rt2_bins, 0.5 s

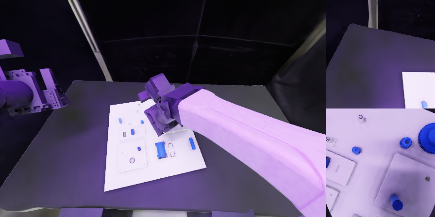R 321 -23 76, 32 23 -92, 58 -82 0, 42. L 338 320 218, 73 15 -66, 21 -98 1, 73. Camera 121 -17 510, 57 0 -82, 1 -100 0

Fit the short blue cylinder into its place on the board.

0 134 119 128 129 126 119 109 128 128 128 128 128 128 3
